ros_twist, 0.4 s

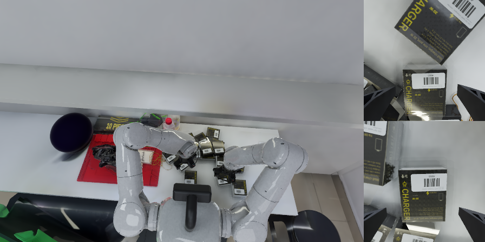R 304 -209 83, 0 0 -100, -20 98 0, 90. L 344 31 85, 1 0 -100, -64 76 0, 88. Camera -94 30 1226, 55 3 -84, 8 -100 1

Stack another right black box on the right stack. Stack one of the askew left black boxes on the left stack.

right_twist: {linear: {x: 0.000, y: 0.001, z: -0.011}, angular: {x: 0.00, y: -0.01, z: 0.00}}
right_gripper: {position: 0.089}
left_twist: {linear: {x: -0.003, y: -0.003, z: -0.008}, angular: {x: 0.01, y: 0.00, z: -0.01}}
left_gripper: {position: 0.090}
